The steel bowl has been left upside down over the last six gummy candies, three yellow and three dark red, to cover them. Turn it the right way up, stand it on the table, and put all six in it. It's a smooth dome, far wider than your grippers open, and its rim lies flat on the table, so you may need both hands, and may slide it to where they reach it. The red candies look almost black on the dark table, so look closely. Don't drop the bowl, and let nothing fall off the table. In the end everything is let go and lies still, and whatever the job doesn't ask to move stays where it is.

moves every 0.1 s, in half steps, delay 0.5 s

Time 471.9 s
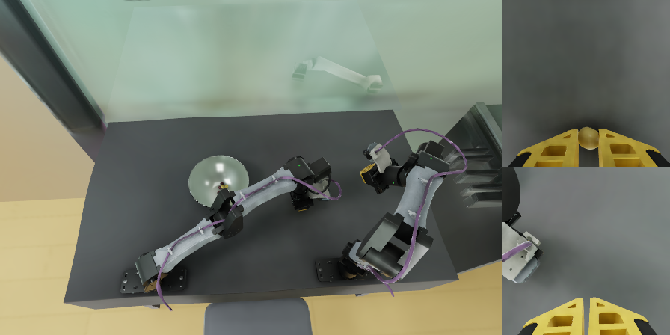C559 R585699361452572550572500569000 L545744354518598500514498401009

L409374525502480498500
L382346540506472492500
L351338554515464483500
L360348579526458469500
L342406578523456473500
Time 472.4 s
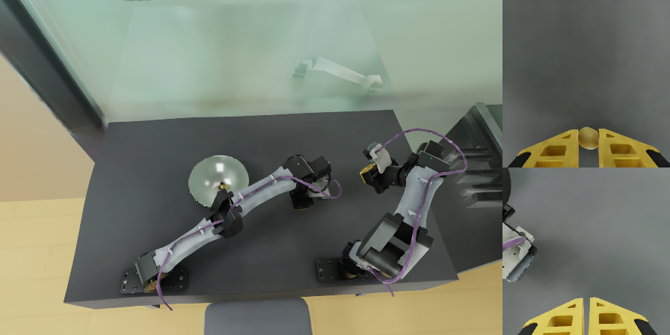C559 R585699361452572550572500569000 L542741352515599498515496401009

L330450575521456479500
L330498569521458483500
L334520567523460483500
L375552559525470483500
L411574557527480483500
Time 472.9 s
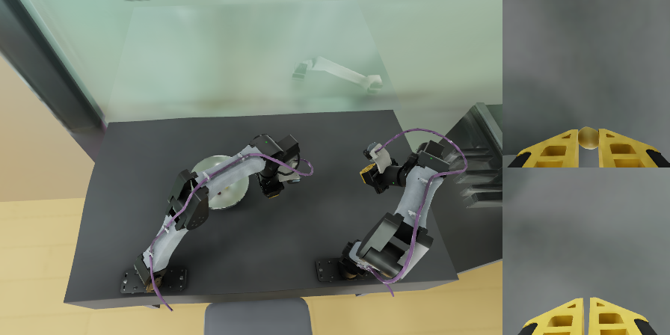C559 R585699361452572550572500569000 L507719357512599499538495408009

L463568550527494485500
L496552546527502485500
L516516547529504485500
L514502539523506487500
L510494531519504491500
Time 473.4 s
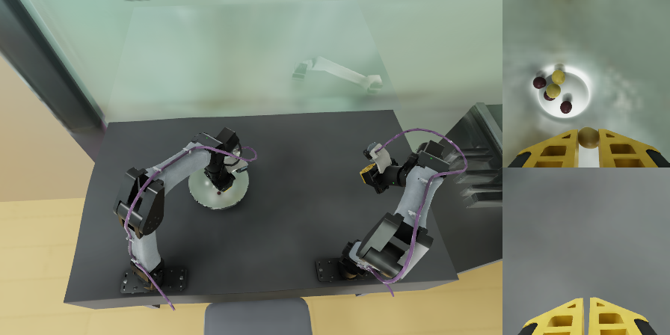C559 R585699361452572550572500569000 L470731363511599503564495424009

L507492524514504493500
L503492518512504495500
L501492516510504495500
L501492512510504497500
L501490512508502496500
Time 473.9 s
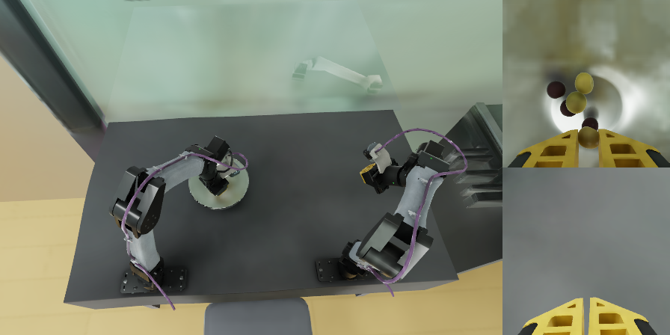C559 R585699361452572550572500569000 L470738366515598510565498424009

L502488508506502496500
L502486506
L500488502
L500492500
hold
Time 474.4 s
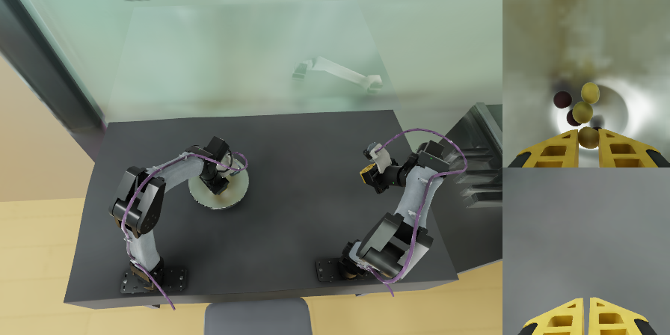C559 R585699361452572550572500569000 L470739368516598513564500423009

hold
hold
hold
L500500498498500500516
L500500498498500500516
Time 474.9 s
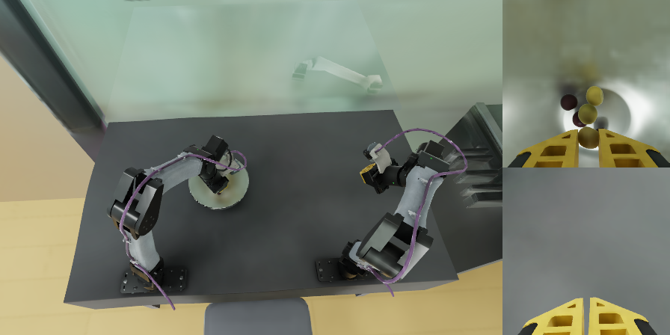C559 R585699361452572550572500569000 L470737369518597515563501422009

L500480498498500500520
L502462498500500500511
L500418496502500494506
L502376496509500490500
L497344490513500485500
L493334478511500481500
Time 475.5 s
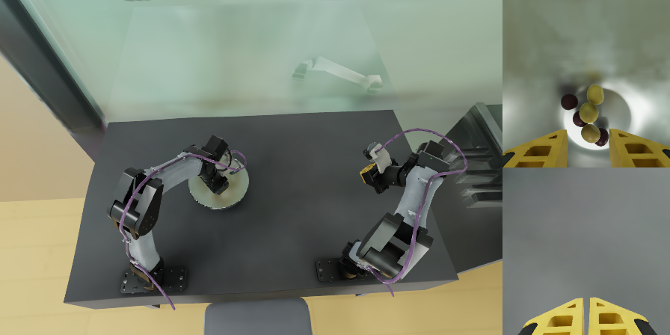C559 R585699361452572550572500569000 L470737369517597515563501423028

L488356465505502482500
L488378459501502486500
L490418461494504492500
L494440466492504496500
L495468474490504497500
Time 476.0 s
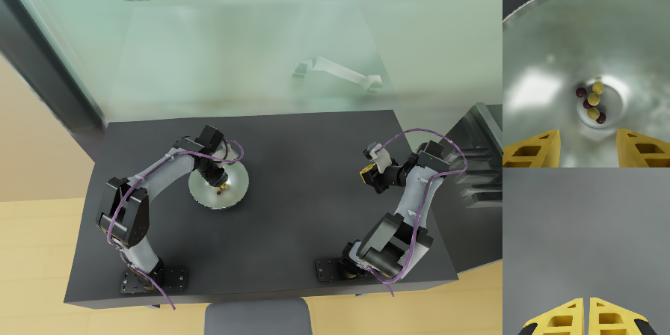C559 R585699361452572550572500569000 L470715370524594526564505423033

L499482480492502500500
L503488486494502498500
L505486490
L506486494
L506486494
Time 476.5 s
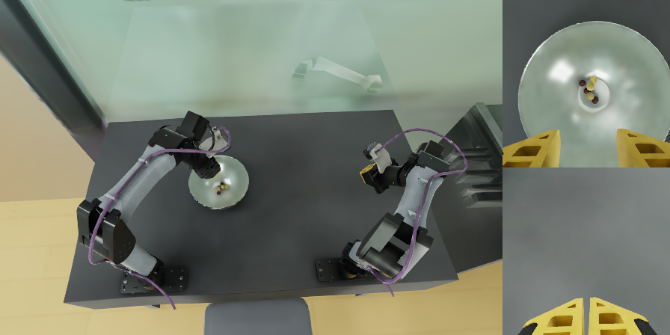C559 R585699361452572550572500569000 L467698366529591528564503423033

L506486496
L504492496
L502496498
hold
hold
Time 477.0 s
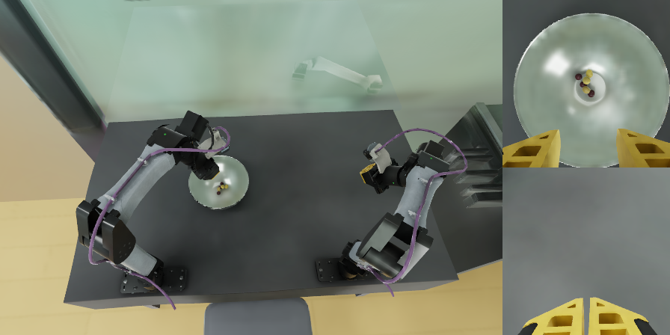C559 R585699361452572550572500569000 L467697364529592526564501423033

hold
hold
hold
hold
hold
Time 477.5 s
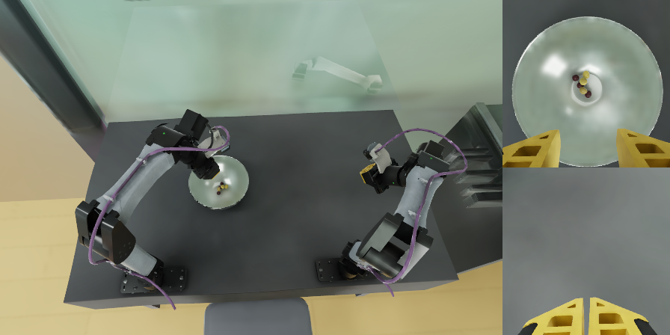C559 R585699361452572550572500569000 L467696364530592525564500423033

hold
hold
hold
hold
hold
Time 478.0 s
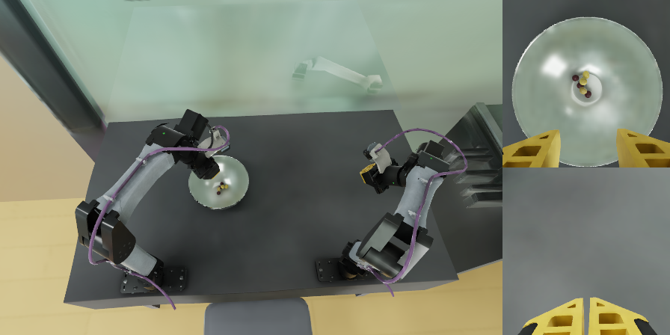C559 R585699361452572550572500569000 L467696364530592525564500423033

hold
hold
hold
hold
hold
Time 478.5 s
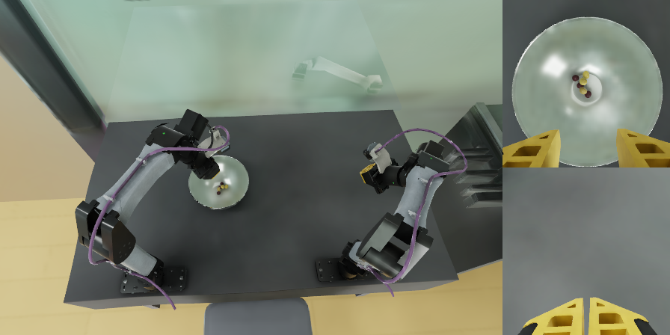C559 R585699361452572550572500569000 L467696364530592525564500423033

done
